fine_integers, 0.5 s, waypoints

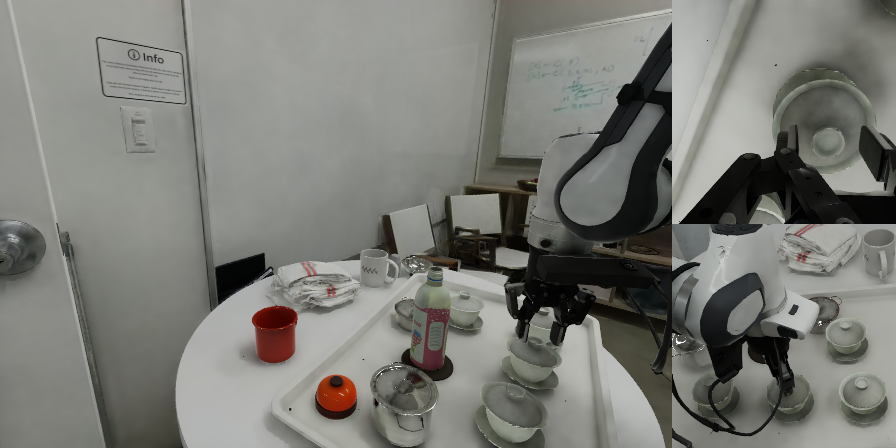R 466 -10 101, 0 0 -100, 86 51 0, 45. Camera 425 611 435, 61 -75 -26, -77 -64 2
46569,-1001,10089,-15543,-27265,17,4520

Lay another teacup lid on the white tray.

46994,-1465,9306,-15697,-27214,29,555
